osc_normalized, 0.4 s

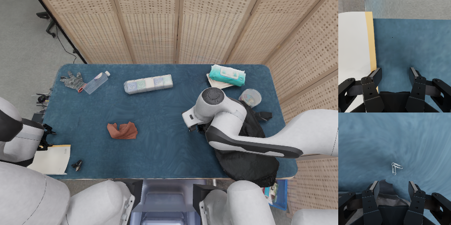R 376 -127 81, 0 -1 -100, 88 47 0, 52. L 253 655 16, 7 2 -100, 99 8 7, 50. Camera 134 2 851, 36 2 -93, 8 -100 0

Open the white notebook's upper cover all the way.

[0.000, 0.000, 0.000, 0.000, 0.000, 0.000, -0.23, -0.083, -0.017, 0.013, -0.002, 0.001, -0.005, -0.18]
